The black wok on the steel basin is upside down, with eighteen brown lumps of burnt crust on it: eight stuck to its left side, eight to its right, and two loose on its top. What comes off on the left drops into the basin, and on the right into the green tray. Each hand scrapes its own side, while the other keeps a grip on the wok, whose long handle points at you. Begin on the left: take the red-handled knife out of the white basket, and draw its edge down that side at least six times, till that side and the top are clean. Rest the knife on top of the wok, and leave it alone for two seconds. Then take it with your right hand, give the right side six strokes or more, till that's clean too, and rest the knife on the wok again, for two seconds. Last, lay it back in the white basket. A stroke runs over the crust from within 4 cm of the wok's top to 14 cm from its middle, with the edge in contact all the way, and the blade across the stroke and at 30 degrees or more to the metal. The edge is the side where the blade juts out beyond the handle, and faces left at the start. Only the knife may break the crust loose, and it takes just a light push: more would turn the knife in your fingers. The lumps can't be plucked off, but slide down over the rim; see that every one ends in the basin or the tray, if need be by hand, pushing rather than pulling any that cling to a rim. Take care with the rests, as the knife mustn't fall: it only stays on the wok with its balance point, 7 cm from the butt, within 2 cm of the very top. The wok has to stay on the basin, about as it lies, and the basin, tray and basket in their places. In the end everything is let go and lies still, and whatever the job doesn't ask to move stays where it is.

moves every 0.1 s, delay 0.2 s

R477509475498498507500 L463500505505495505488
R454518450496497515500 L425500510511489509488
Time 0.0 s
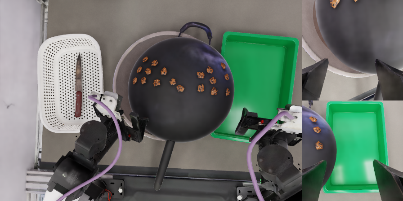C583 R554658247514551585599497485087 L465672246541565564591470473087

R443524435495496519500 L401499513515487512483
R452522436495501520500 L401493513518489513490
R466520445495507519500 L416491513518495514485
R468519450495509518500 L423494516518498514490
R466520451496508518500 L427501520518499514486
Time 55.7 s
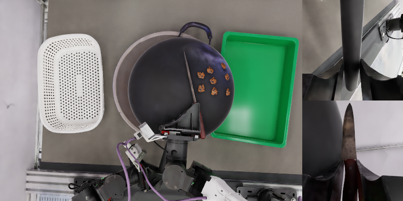C583 R512663251509504599523403502023 L485698197584547528555427459028

R553538497489511529490
R551543496490508528490
R543545495492504524490
R532544496494500523490
R530518497497502514490
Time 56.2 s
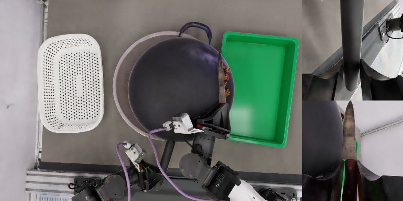C583 R532670251522515596556417500023 L485698197584547528555427459028

R533489499501507507490
R508453506503501497490
R489430511505497489490
R454419514507488477490
R430417514509483468490
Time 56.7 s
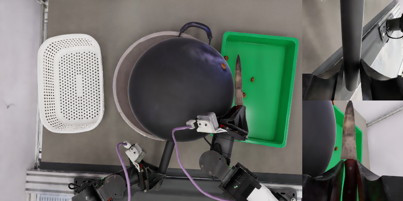C583 R542672250525519595564423499023 L485698197584547528555427459028

R417444505508483462490
R417464499508486461490
R435486495507492467490
R452496495507496474490
R476508498504499482490
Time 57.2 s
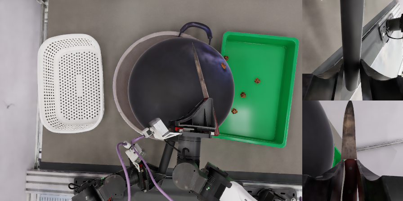C583 R514655253506506600529405504023 L485698197584547528555427459028

R492516501501501488490
R507514503499502496490
R516514503497502501490
R528515506495502508490
R538518507492501512490
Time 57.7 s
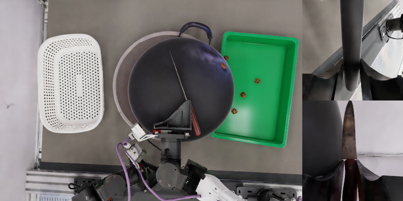C583 R505662252503504600506400504023 L485698197584547528555427459028

R549524510489501518490
R553528511487501521490
R552534511485500525490
R549537510485498528490
R544541508486497529490
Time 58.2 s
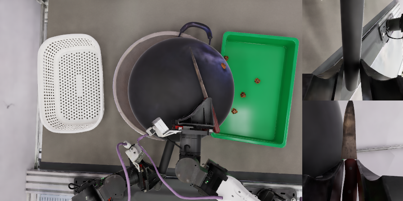C583 R521665255506509599527404507023 L485698197584547528555427459028

R539543507487496529490
R527541505489494527490
R518541505490492525490
R517511505496496518490
R518483507502499513490
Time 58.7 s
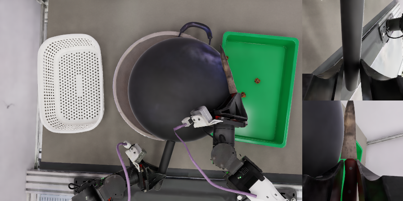C583 R541676258506521598555418514023 L485698197584547528555427459028

R494446507506495500490
R476420508509493490490
R444406503514488477490
R422403495518486468490
R419431483518488464490
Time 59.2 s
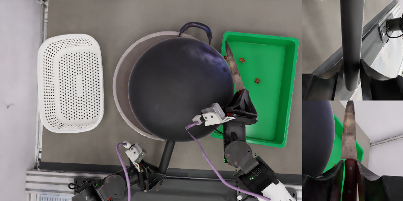C583 R541667261500519598558420515023 L485698197584547528555427459028

R426453479518493464490
R450481482514498470490
R467497487511502477490
R486506494508504486490
R496512499505505491490
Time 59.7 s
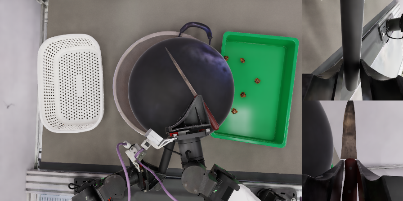C583 R510653254483506598516402509023 L485698197584547528555427459028

R503509500503504497490
R504506500502503500490
R503500499502502502490
R502496500502501503490
R502496500502501502490
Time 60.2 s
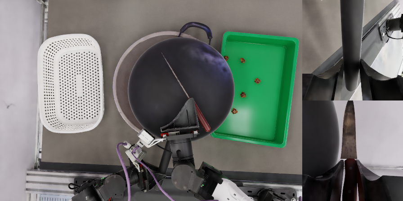C583 R507659254486505599503400506023 L485698197584547528555427459028

R501497500
R501497500
R501498500
R501498500
R501498500
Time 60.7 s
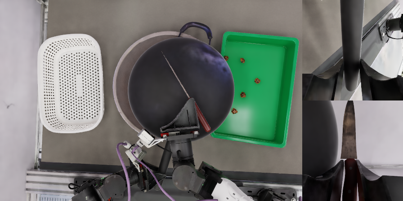C583 R507659254487503599504400504023 L485698197584547528555427459028

hold
hold
hold
R502507502498506499490
R504514503496511498490
R509520506494510498490
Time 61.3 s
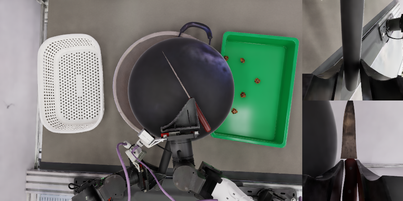C583 R508658254487503599505400503023 L485698197584547528555427459028

R513520508492507501490
R524517512489503508490
R534522516485501510490
R546528521482500515490
R550533520479498519490
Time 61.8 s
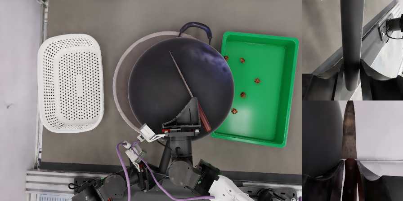C583 R511662255495507600509401507023 L485698197584547528555427459028

R548538519479496523490
R543542517478494526490
R537546515479493527490
R530545513480492528490
R519544509483491526490
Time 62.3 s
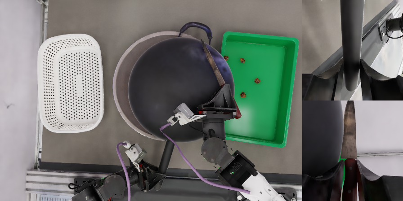C583 R533669264497521598534408521023 L485698197584547528555427459028

R512539507486491525490
R512504509496496519490
R518473513504501513490
R497440494510508502490
R481413476515516494490
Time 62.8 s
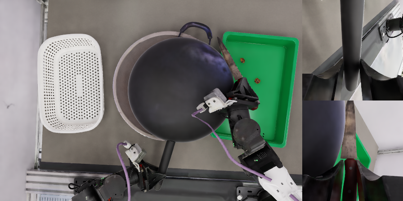C583 R546680270490532594554422532023 L485698197584547528555427459028

R445404457518522482490
R427412445517528473490
R434447454513527467490
R445479466509524462490
R467503482506516464490
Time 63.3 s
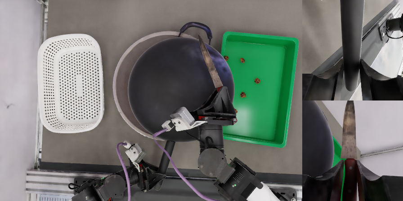C583 R521653259499514599547413513023 L485698197584547528555427459028

R476506493505509471490
R488509499503504481490
R495515501500502487490
R505517501498502495490
R513520501497502499490
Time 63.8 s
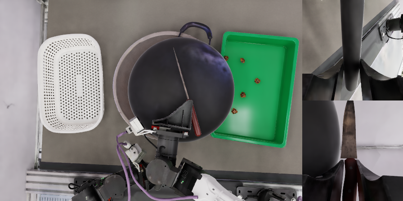C583 R506660253514506599508400505023 L485698197584547528555427459028

R524520502495503506490
R533521502493504512490
R545526503490505517490
R551530504488506521490
R554535503487507525490
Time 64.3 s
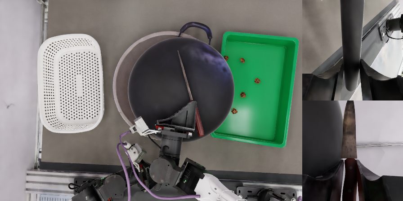C583 R510663252516508598516401505023 L485698197584547528555427459028

R553538502486507528490
R550541500487505528490
R547545499487503528490
R538546498489500525490
R527545498491496523490
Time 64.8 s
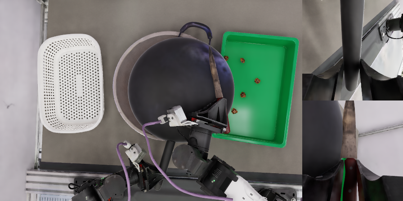C583 R530669254523520595548413507023 L485698197584547528555427459028

R525519499496499514490
R527488501501504508490
R501449505505500497490
R483423507506497487490
R450409506509493475490
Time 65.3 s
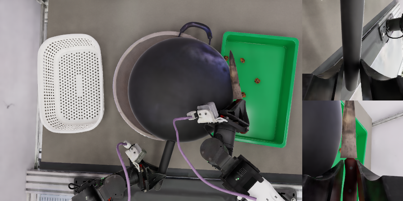C583 R544677254522529593563422509023 L485698197584547528555427459028

R427407501510490465490
R420437493508492459490
R423459489507496459490
R445486491506500465490
R462502493504501472490
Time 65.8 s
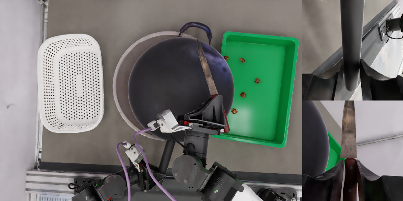C583 R519651255513512598537407507023 L485698197584547528555427459028

R482512497502503481490
R493516499501503487490
R499513500501502493490
R501512499500502496490
R501506499
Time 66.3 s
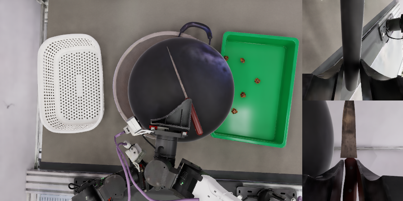C583 R505656253513506599505400505023 L485698197584547528555427459028

hold
hold
hold
hold
R502504501501506499490
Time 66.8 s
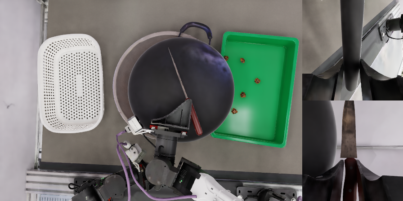C583 R505658253515505599504400504023 L485698197584547528555427459028

R504507503502512499490
R509516505499510499490
R513519506496506500490
R525516509493502507490
R535522511490499510490
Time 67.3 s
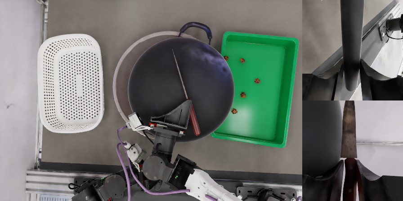C583 R506662253521505598502400504023 L485698197584547528555427459028

R547526513487499516490
R554530513485499521490
R555535511485498525490
R553538510485498529490
R548543508485497529490
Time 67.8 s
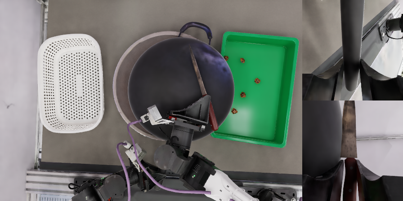C583 R520664257523514596522403509023 L485698197584547528555427459028

R541545507486496529490
R529544506488494527490
R520544504490492525490
R519512505497497517490
R523483507503503511490
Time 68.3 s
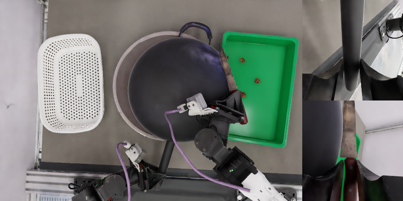C583 R541675260520530593551416517023 L485698197584547528555427459028

R503453506506501498490
R483427504509499490490
R449410498514495480490
R426407489518494472490
R423440480516495467490
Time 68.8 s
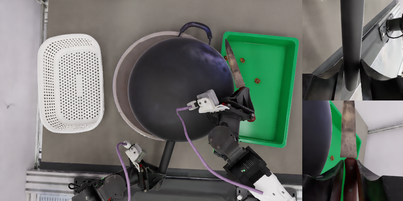C583 R542668262517528594554417516023 L485698197584547528555427459028

R428467477515498465490
R449492481512501469490
R461501486510502475490
R482510493505503482490
R496518498501503487490
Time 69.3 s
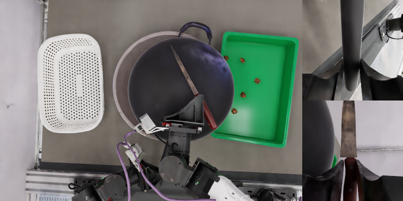C583 R510657255509508599513401507023 L485698197584547528555427459028

R510519503498502494490
R517520506495501498490
R527520511491499506490
R536526514487498509490
R548531518483497514490
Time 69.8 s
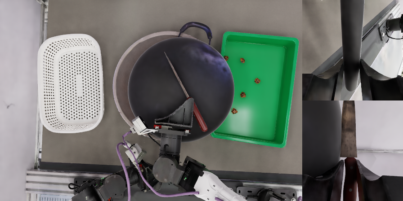C583 R508662254510505599502400505023 L485698197584547528555427459028

R551535519480497519490
R550540518479496523490
R547544517479495526490
R541548514480494527490
R535549512481493527490
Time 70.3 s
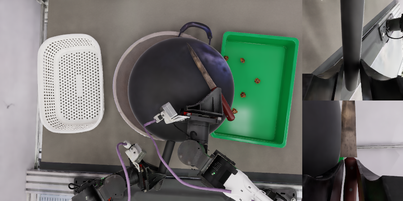C583 R527666262510519598526405516023 L485698197584547528555427459028

R524547509484492526490
R515545506486491524490
R514512507495495518490
R519481510502500511490
R501448495507507499490
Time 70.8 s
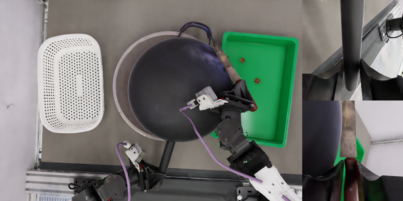C583 R544677268504533594551418526023 L485698197584547528555427459028

R483417481512512490490
R447400464517517479490
R426399452518520470490
R430430456515521466490
R440462465511519462490
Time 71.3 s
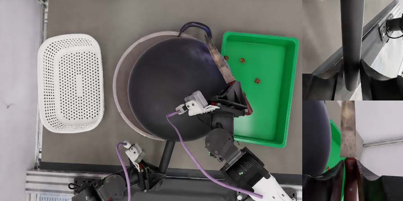C583 R532658263508523597548414517023 L485698197584547528555427459028

R463495480506514465490
R477506491504509472490
R489509497502506483490
R496513499501504489490
R500512499501502494490
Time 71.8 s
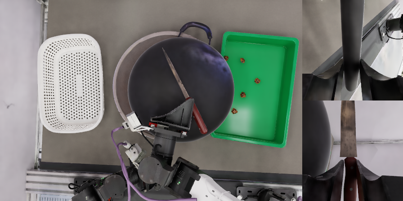C583 R506654254522506597507400504023 L485698197584547528555427459028

R501512499501501497490
R501506500
hold
hold
hold
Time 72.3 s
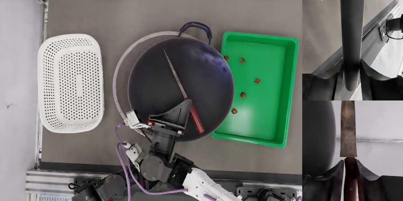C583 R506658253525503597499400503023 L485698197584547528555427459028

hold
hold
hold
hold
hold
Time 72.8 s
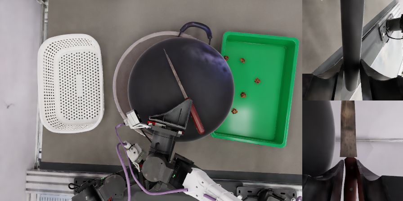C583 R506658253525502597500400502023 L485698197584547528555427459028

R499494501498499497490
R499487503497499495490
R498478506496499500490
R498466509498499508490
R498464514499499524490
R500470516499499536490
R500480523498500546490
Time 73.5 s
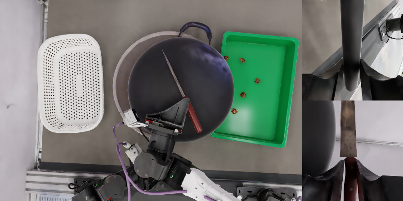C583 R504657254524506597496400507023 L485698197584547528555427459028

R499490526497500552490
R496493528497500555490
R493495529497500557490
R489494529497499557490
R487494530497499558490
